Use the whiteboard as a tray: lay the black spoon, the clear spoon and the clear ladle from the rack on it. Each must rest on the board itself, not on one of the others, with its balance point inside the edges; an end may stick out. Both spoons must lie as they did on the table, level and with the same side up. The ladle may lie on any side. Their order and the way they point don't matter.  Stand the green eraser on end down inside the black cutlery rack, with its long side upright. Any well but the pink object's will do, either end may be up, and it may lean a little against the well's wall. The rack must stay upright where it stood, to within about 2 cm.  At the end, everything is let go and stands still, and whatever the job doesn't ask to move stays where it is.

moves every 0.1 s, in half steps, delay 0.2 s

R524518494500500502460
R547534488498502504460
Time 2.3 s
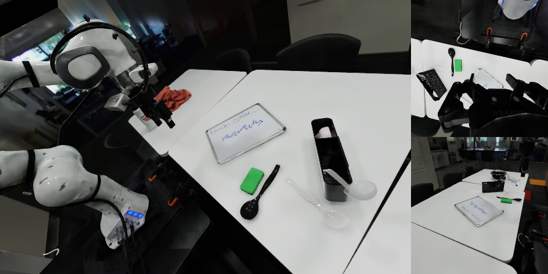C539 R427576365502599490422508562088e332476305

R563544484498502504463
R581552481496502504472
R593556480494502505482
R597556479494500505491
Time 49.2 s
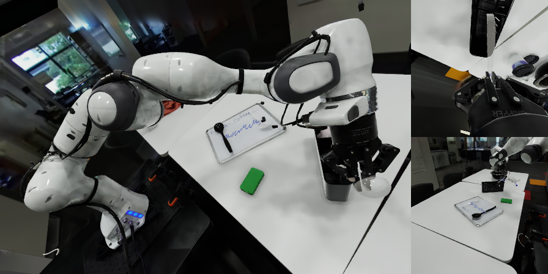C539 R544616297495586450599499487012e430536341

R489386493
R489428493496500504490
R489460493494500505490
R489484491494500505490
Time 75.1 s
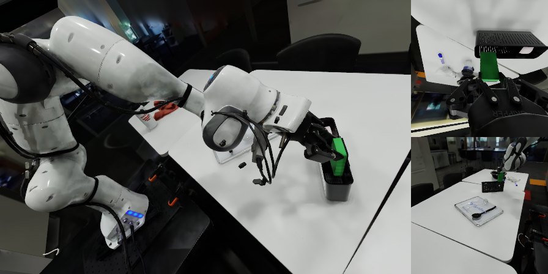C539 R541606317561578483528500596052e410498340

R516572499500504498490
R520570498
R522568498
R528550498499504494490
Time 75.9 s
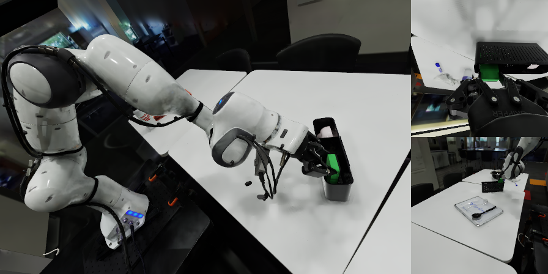C539 R539623318560578482528500596052e417506342

R528534496
R528532496
R526530498
R526530498
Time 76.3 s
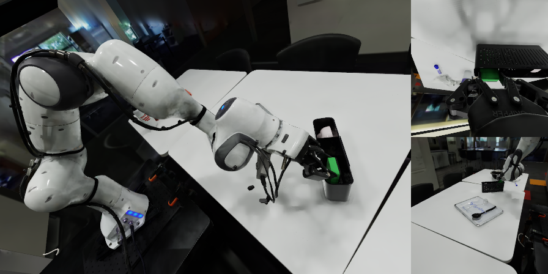C539 R539626318560578483528500596052e418509342

R526530498
R526526496
R526520496
R524516496
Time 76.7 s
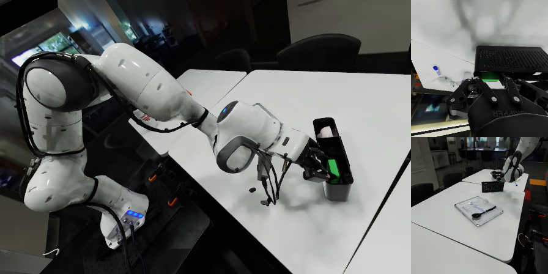C539 R539629318560578483528500596052e420511342

R524514496
R522514498
R520512496
R516510497
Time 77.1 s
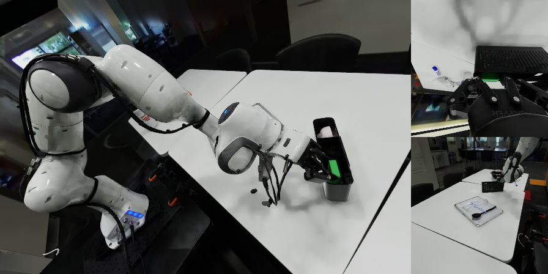C539 R540630318560578482528500596052e420512342

R510506497
R504500498
hold
R498496498
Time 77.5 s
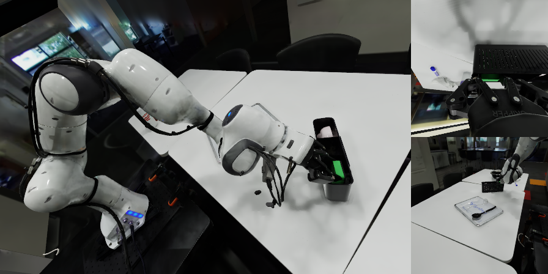C539 R543631318561577482529499596052e422515343

R496498498
R496498498
R496498498
R496498498
R496498500
R496498500
R496498502
R496498502
R496498502
R496498502
R496498502
R496500500
R494500501
R494500499
R494500499
R496500500500502502514
R496498500500502502510
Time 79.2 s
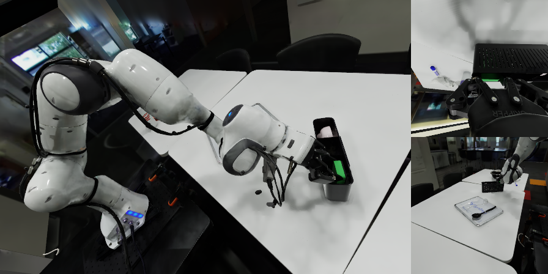C539 R543631317562577482529500596052e422515343

R498498500500500502510
R498500500500500502505
hold
hold
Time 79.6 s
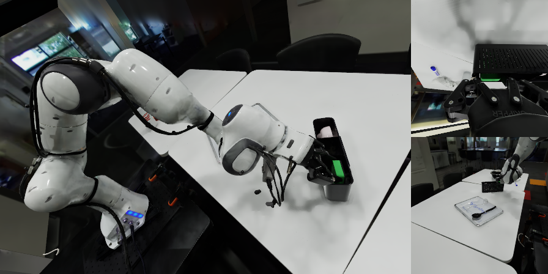C539 R543631317561577481529500596062e422515343

hold
hold
hold
hold
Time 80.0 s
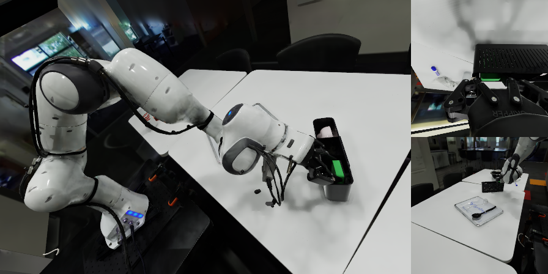C539 R543631317561577481529500596062e421514343

hold
R494486503
R488468503
R482454506
R479444508
R473426510
R467410509
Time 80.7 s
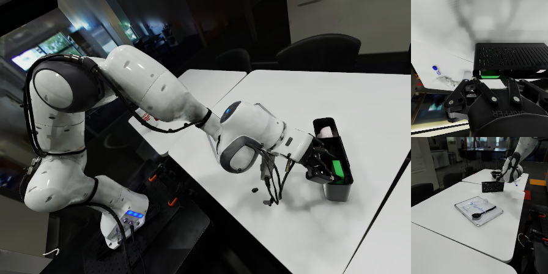C539 R542628317561577482530499595062e420511343

R461388510496498500526
R455372510496498500526
R449362513498498500524
R445358515498498502515
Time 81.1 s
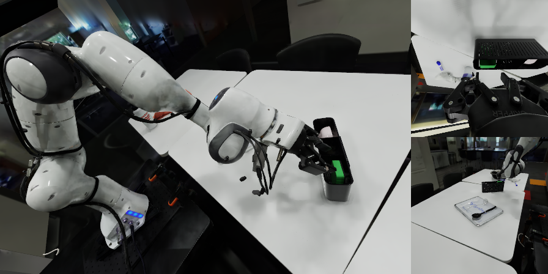C539 R539616319561577481530499595069e413502344

R449380513500498502506
R457400510
R470438507
R484466501
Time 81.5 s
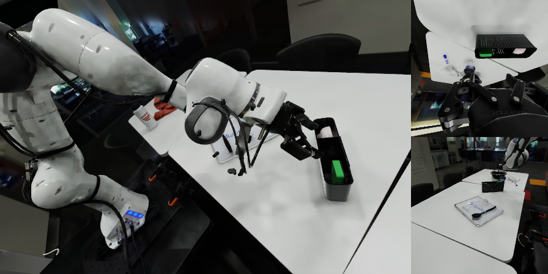C539 R532597321561577481531499595088e401490344

R496484500
R504490500496496498500
R510488499494496497500
R512484499494496497500
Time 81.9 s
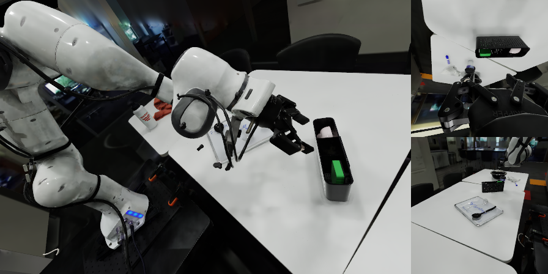C539 R528593321559578482531498595088e396486342

R512486499496496496500
R512490499
R512492499
R512492499
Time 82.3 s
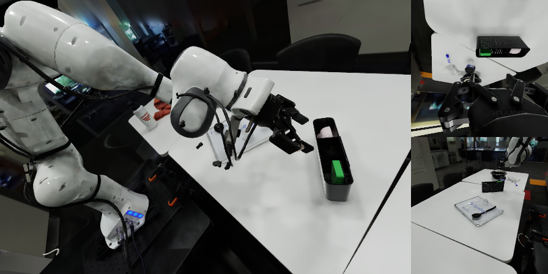C539 R528592321560578481530500595088e395486343

R510494499
R508498499
R506500497
R504502498
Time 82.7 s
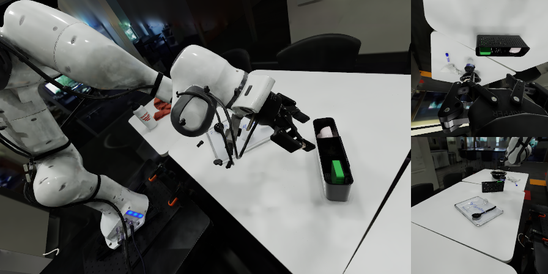C539 R529591321561577482529500596088e395486343

R504502498
R502504498
R502504498
R502504500
R502504502
R502504502
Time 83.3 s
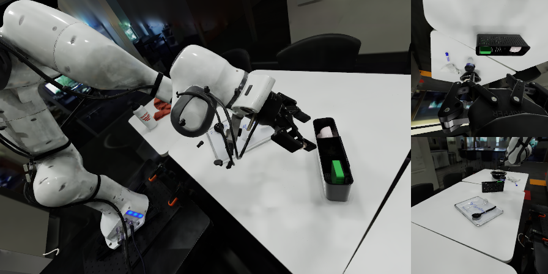C539 R530590321561577481529500596088e395486343

R502502502
hold
hold
hold
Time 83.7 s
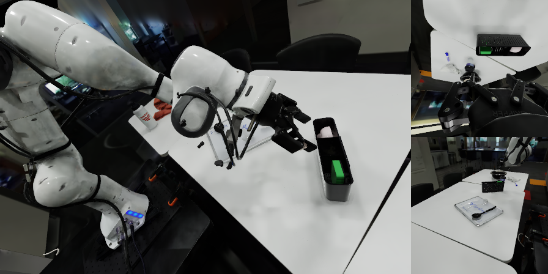C539 R530591321561577481529500596088e396486343

hold
hold
hold
hold
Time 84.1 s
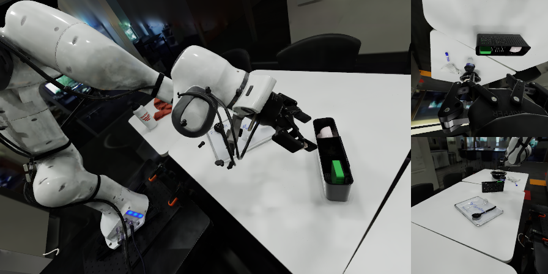C539 R530591321561577481529500596088e396486343

hold
hold
hold
hold
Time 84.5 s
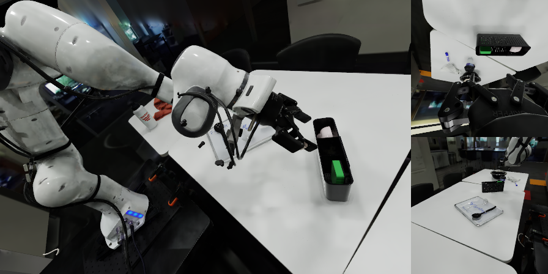C539 R530591321561577481529500596088e396486343

hold
hold
hold
hold
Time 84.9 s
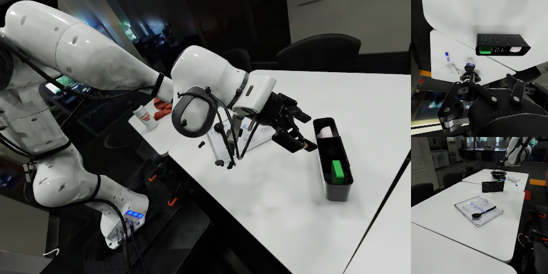C539 R530591321561577481529500596088e396486343

done
